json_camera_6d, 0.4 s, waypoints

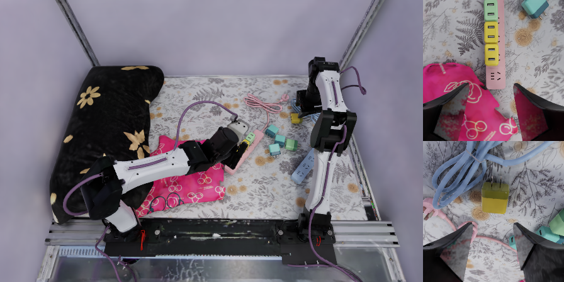R 380 -132 1086, 17 42 89, 3 90 -43, 57. L 70 39 912, 49 -19 85, 77 55 -32, 61. Camera 952, -2 -51 -86
{"right": {"position": [0.380, -0.132, 1.086], "rotation": [0.984, -0.106, -0.143, 0.034, 0.900, -0.434], "gripper": 0.057}, "left": {"position": [0.070, 0.039, 0.912], "rotation": [0.402, -0.814, -0.420, 0.772, 0.547, -0.323], "gripper": 0.061}}

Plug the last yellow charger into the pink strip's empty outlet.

{"right": {"position": [0.389, -0.100, 1.137], "rotation": [0.983, -0.060, -0.175, -0.022, 0.901, -0.432], "gripper": 0.057}, "left": {"position": [0.069, 0.040, 0.910], "rotation": [0.427, -0.786, -0.446, 0.752, 0.583, -0.307], "gripper": 0.062}}
